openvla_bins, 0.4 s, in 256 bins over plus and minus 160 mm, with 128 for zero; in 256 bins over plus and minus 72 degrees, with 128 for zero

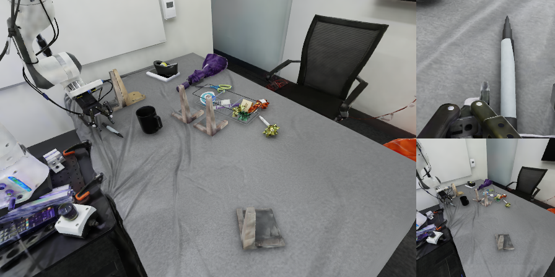R -462 -57 963, 57 81 15, -63 55 -55, 62. Camera 611, -6 -73 -68

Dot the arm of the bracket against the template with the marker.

129 130 130 128 128 128 179
